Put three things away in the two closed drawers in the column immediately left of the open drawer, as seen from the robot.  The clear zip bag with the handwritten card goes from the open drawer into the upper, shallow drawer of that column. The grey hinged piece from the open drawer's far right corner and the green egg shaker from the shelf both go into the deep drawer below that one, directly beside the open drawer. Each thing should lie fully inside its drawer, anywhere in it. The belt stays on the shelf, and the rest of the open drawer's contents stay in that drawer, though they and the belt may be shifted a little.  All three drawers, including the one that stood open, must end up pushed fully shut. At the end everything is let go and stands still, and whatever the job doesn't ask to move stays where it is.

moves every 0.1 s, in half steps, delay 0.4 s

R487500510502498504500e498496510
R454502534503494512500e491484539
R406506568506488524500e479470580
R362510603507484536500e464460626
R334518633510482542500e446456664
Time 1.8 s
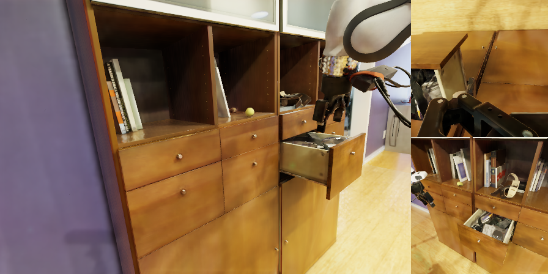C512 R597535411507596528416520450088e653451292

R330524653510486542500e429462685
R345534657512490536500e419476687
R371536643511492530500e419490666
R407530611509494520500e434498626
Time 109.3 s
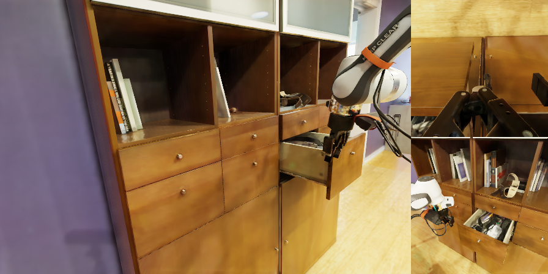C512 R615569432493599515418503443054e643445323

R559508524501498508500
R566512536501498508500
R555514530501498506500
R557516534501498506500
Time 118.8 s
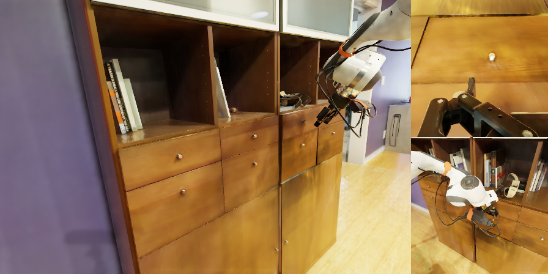C512 R636551496468584544419500442088e640454359

done
